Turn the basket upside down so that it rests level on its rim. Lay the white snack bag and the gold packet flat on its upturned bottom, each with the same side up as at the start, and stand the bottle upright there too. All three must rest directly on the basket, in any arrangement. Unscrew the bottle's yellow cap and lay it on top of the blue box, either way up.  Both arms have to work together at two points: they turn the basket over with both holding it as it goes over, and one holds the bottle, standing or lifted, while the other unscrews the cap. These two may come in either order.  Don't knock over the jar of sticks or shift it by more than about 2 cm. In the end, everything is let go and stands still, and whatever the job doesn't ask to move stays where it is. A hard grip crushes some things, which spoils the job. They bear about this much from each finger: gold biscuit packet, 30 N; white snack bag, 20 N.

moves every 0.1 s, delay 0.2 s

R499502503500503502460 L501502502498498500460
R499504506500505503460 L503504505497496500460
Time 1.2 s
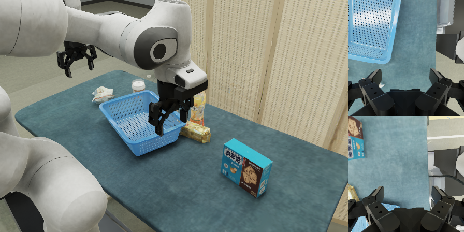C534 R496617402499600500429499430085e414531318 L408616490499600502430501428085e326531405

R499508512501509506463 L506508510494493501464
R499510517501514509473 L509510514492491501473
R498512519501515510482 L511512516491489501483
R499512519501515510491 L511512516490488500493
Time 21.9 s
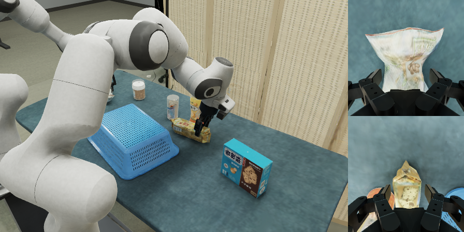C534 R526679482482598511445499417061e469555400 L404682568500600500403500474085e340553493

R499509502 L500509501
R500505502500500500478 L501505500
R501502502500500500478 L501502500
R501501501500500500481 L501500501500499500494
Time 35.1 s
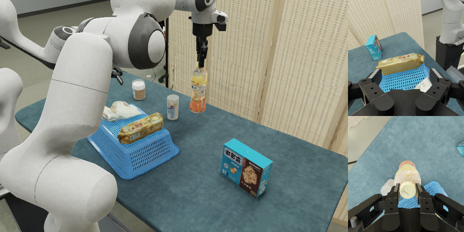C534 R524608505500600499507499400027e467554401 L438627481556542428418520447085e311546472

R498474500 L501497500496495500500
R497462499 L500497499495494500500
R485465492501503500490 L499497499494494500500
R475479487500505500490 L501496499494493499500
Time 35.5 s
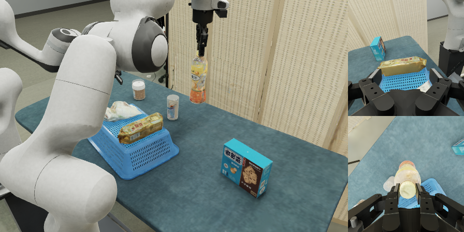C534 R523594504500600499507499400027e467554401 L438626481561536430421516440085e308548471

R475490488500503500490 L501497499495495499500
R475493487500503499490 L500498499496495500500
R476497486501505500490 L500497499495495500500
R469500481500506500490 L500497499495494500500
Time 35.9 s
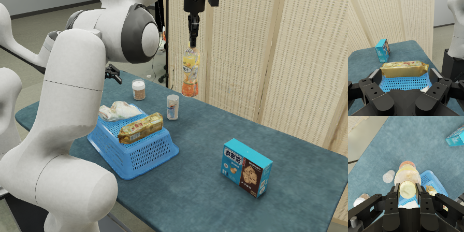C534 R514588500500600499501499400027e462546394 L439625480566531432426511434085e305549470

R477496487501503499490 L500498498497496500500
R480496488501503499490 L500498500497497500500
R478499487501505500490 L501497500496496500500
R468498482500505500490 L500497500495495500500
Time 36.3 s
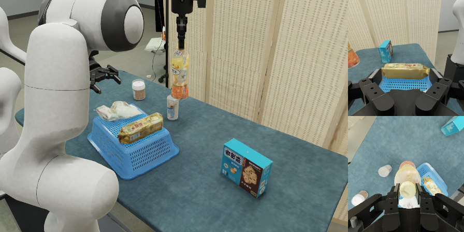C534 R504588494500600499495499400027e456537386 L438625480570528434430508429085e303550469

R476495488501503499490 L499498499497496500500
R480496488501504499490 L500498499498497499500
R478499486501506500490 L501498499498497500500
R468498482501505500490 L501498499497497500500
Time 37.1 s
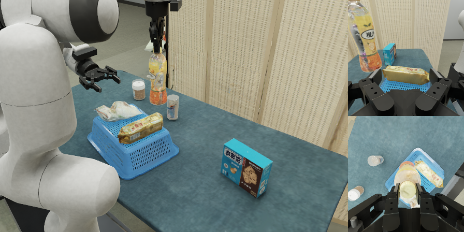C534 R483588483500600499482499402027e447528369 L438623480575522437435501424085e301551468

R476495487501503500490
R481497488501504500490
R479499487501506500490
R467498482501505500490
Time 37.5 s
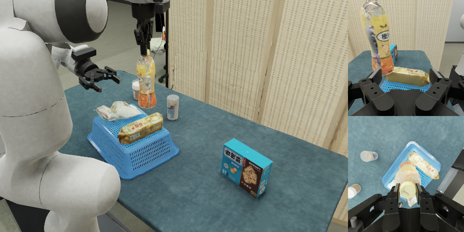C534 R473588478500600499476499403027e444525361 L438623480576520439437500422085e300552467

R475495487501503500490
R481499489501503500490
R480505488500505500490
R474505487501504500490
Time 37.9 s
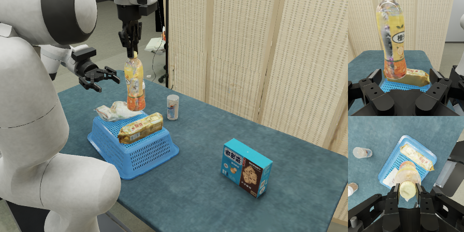C534 R462588472500600499470499405027e441524354 L439623480576521439437500422085e300552467

R481512490
R494522495501502500490
R499521498
R498515501
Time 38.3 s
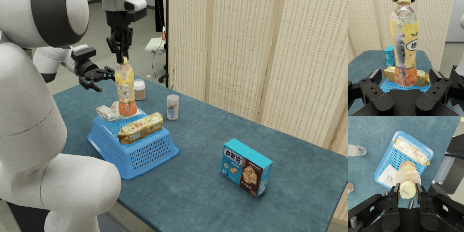C534 R454593468500600499466499406027e440523349 L438623480576520439438500422085e300552467

R499509501 Le503496498
R501514499 Le503496498
R501514500
R500505501
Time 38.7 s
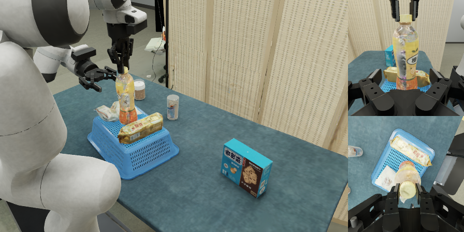C534 R454602467500600499465499406027e440523350 L439623480577520439438500422085e300552467

R500502501
R500503500
R500505500
R500505500
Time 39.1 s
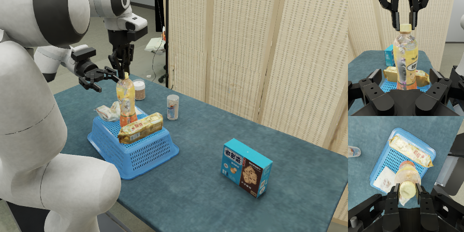C534 R454606467500600499465499406027e440523350 L438623480577520439438500422085e300551467

R500504501
R500502501
R500502501
hold
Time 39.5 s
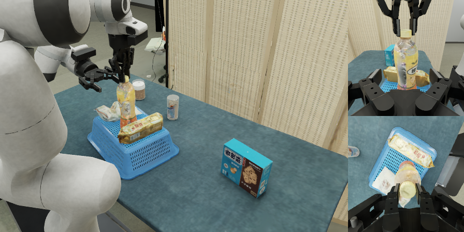C534 R454609467500600499465499406027e440523351 L438623480577520439438500422085e300551467

hold
hold
hold
hold
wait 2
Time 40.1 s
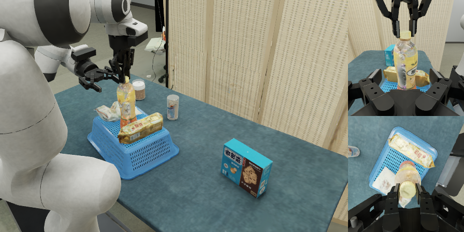C534 R454609468500600499465499406027e440523351 L438623480576520439438500422085e301551467

hold
L509504493
L519507485
L527511478
L528510479
L519506487
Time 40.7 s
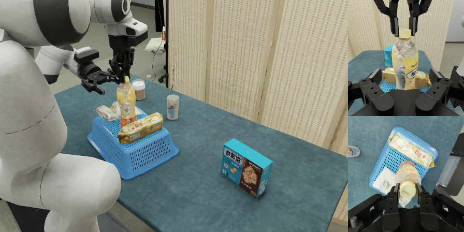C534 R454609468500600499465499406027e440523350 L445626474576521438437500422085e304552471

L517504488
L516504488
L515504488
L512504491
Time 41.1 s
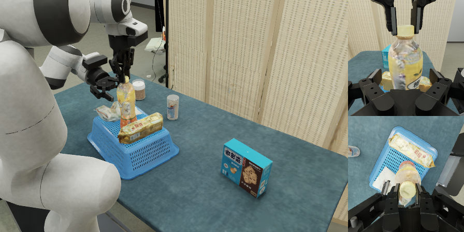C534 R454609468500600499465499406027e440523350 L452628469576521439437500422085e308554478

L508501495
L504501497500499500460e504500503
L502500499500500500460e503498500
L500500500500500500460
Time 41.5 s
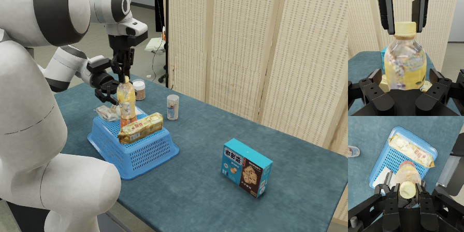C534 R454609467500600499465499406027e440523350 L456629466576521439437500422083e311555483

L500499500500500500460
L500500500500500500460
L500500500500500500460
L500500500500500500460
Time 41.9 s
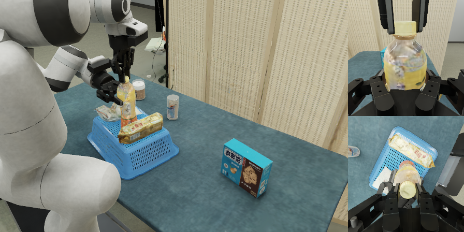C534 R454609467500600499465499406027e440523350 L457629466576521439437500422062e312555483

hold
R500500500500477500490
R500500500500454500490
R500500500500448501490
R500500500500448501490
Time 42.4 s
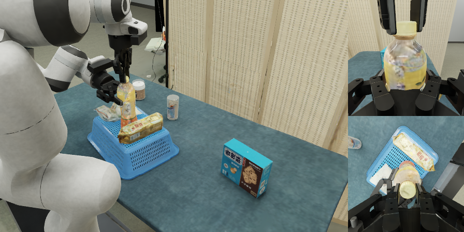C534 R454609467501600499489499401027e440523350 L457629465576521439437500422062e312555483

R500500500500448501490
R500500500500449500490
R501500499500469500490
R501501499500469500490
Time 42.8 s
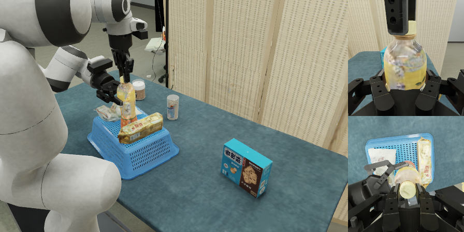C534 R454609468500600500562500422027e440523350 L457629465576521439437500422062e312555483

R500502498500454500490
R501504499500449500490
R501504499499449500490
R501504498499448500490
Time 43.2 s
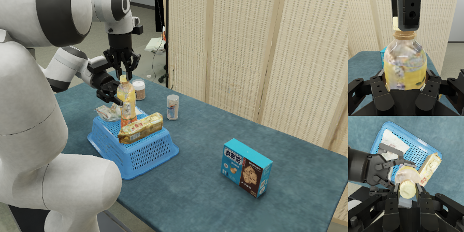C534 R454608468500600500596500473027e440523350 L457629466576521439437500422062e312555483

R502504498499450500490 Le503495497
R502504498499471500490 Le503495497
R502499498499493500490
R502495499
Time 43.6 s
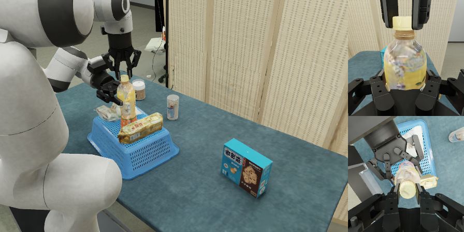C534 R454608468500600500590500543027e441523350 L457629466576521439437500422062e312555483

R502495499
R501497499
R501499499
R501496499
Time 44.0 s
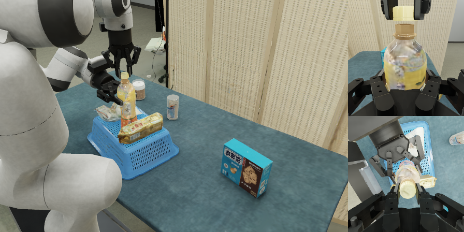C534 R454605468500600500589500546027e441523349 L457629466576521439437500422062e313554482

R501495499
R501497499
hold
R501503500
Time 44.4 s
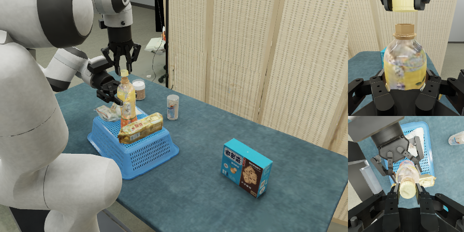C534 R454603468500600500589500546027e441523349 L457629466576521439437500422062e313554482

R501503500
R501503500
R501503500
R501503500
R501503500
R501502500
hold
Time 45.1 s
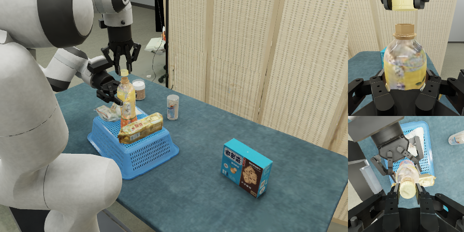C534 R454603467500600500589500546027e441523349 L457629466576521439437500422062e313554482

hold
hold
hold
R508499496 L500500500500500500523
R515497493 L500501500500500500523
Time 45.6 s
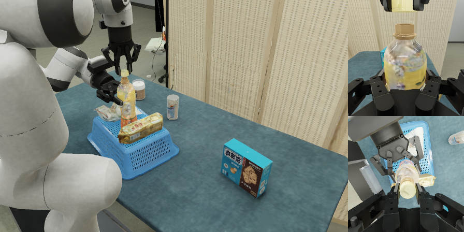C534 R454603467500600500589500546027e441523349 L457629466576521439437500422062e313554482

R526495488 L500501500500500500523
R530495485 L500502501500500500516
R530496485 L499503500500500501507
R529502485 L500503500
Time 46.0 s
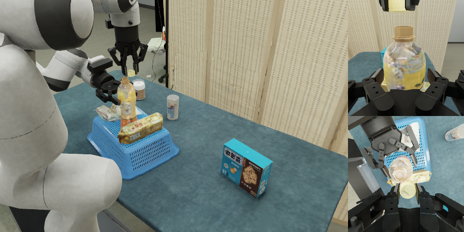C534 R462602464500600500589500546027e442523347 L457629465576520438437500422081e313554482

R529506486
R531509485
R519505491
R517507491 L498500502
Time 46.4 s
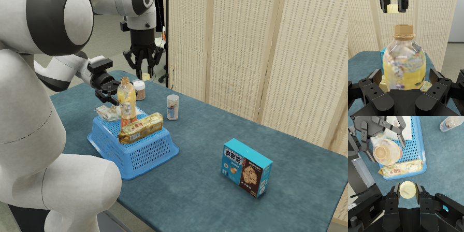C534 R475603458500600499589500546027e443523344 L457629465576521439437500422085e313554482

R521511490 L497499503
R532516486 L496498503
R522510491 L496498502
R518508493 L493497504
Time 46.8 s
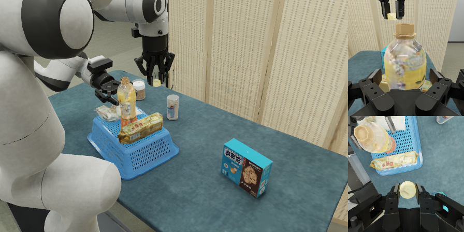C534 R485607454500600499589500546027e444523343 L456629466576521439437499422085e312553482

R522511490 L490496507
R532516485 L487495509
R521511491 L491496505e497492488
R517508494 L489496506e497491487
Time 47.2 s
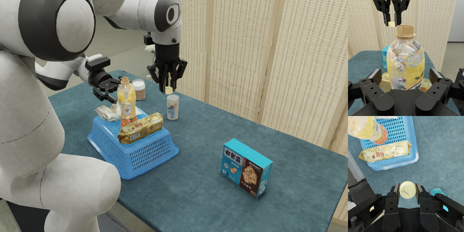C534 R495612449500600499589500546027e445523343 L453628469576521439437500422085e311552479

R522510491 L486496510
R533515485 L481493515
R522511490 L486495510
R517509493 L488495508501500501500
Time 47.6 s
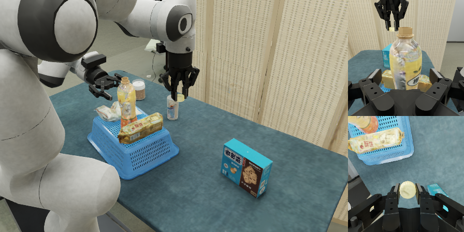C534 R505617445500600499589500546027e446523344 L448627473576521439437500422085e309549474

R522510492 L486495510502500502500
R533515486 L480492515502500502500
R522511491 L484494510
R517508494 L487494508503501504500
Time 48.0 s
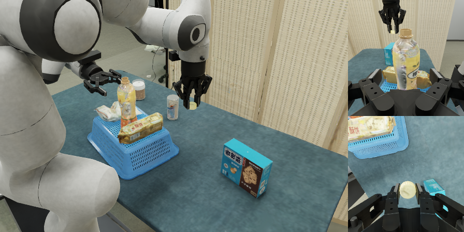C534 R515621440500600499589500546027e448524346 L442625478576523439438500422085e306548468

R522510492 L487493509505501507500
R533515486 L481489514506500508500
R522511491 L485492509503500504500
R518508494 L487493507504500505500
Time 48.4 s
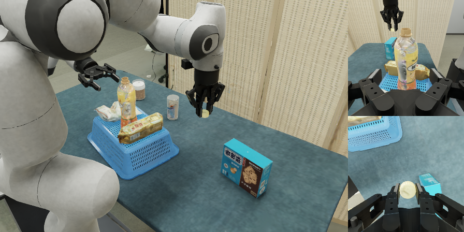C534 R525626436501600499589500546027e450524350 L436622483574532441437500422085e305544461

R522509492 L487492510505500507500
R532515486 L482488515507500509500
R522511492 L485492508504501505500
R518508495 L488494506504500505500
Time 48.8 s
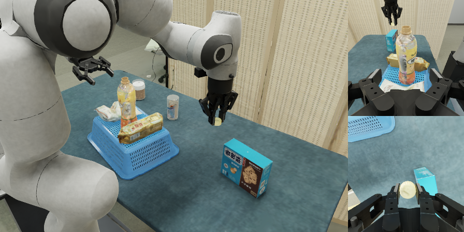C534 R535631431501600499589500546027e453525354 L430619488571542444438500422085e304541452

R523509492 L487494509505500506500
R532515486 L483490514506500508500
R522511491 L487492508503500505500
R518509495 L493497503502500503500
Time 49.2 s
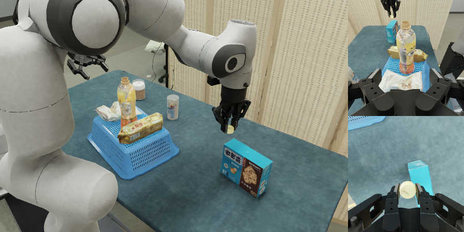C534 R547637426501600499589500546027e457527360 L423615493566554448438500422085e304539445

R522511493 L495499502502500503500
R530517487 L493496505503500503500
R523524491 L495496503
R513525497 L498499500
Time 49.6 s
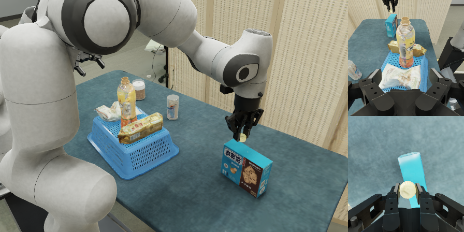C534 R554641422501600499589500546027e461529365 L421615495564558449438500422085e304538443

R505523500
R503519501
R500510502
R500505501
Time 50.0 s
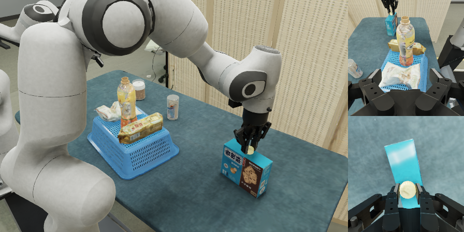C534 R559651420500600499589500546027e466533371 L420614495563559450438500422085e304538442

R500502500501500501522
R500501500501500501522
R500501501501500500522
R500501501500500500515
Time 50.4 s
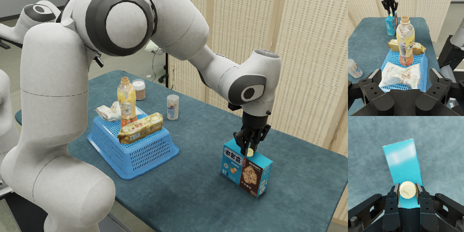C534 R559653421500600500589500546035e467534372 L420614495563559450438500422085e305538442

R499493500500500500506
R500485500
R500472500
R500469499
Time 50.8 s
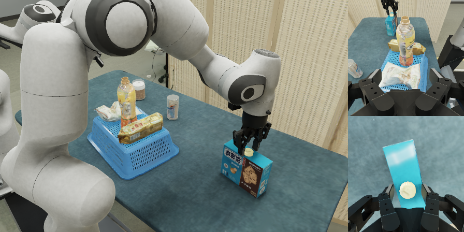C534 R559652421500600500589500546049e466533371 L420614495563559450438500422085e305538442

R500474498 Le496503502
R500482499 Le496503502
R500487499
R499487500
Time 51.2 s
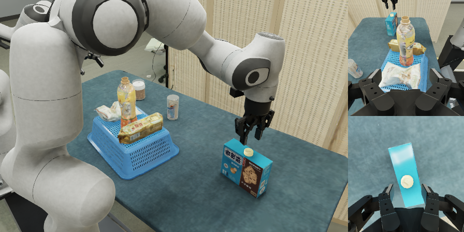C534 R559640421500600500589500546049e464530366 L420614495563559450438500422085e304538442

R499488499
R499490500
R500493500
R500493500
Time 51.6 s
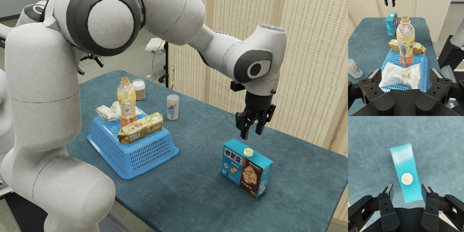C534 R559635421500600500589500546049e463530365 L420614495563559450438500422085e304539442

R500492499
R499491499
R500494499
R500497499
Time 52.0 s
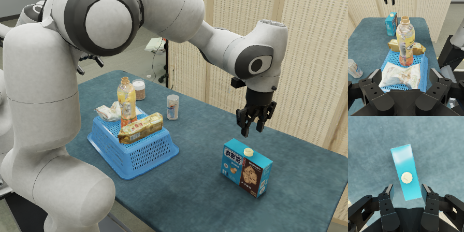C534 R559633421500600500589500546049e462529364 L420614495563559450438500422085e304539442

hold
hold
hold
hold
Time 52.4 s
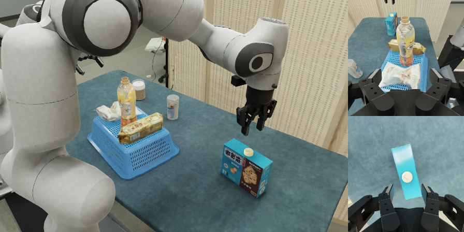C534 R559632421500600500589500546049e462529363 L420614495563559450438500422085e304539442

hold
hold
hold
hold
